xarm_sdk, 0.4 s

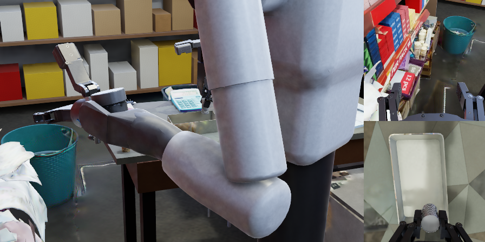R 455 -277 79, 18 25 -95, 81 -58 0, 22. L 464 215 178, 94 -16 -29, -16 -99 2, 72. Camera -447 791 569, 63 -68 -37, -73 -68 0
right.set_servo_cartesian([455.4, -277.1, 79.1, -180.0, -18.2, 54.4])
right.set_gripper_position(256)
left.set_servo_cartesian([463.9, 214.5, 177.6, 175.4, -73.2, -4.7])
left.set_gripper_position(850)

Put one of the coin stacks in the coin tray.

right.set_servo_cartesian([452.1, -271.3, 54.5, -179.7, -18.2, 54.3])
right.set_gripper_position(93)
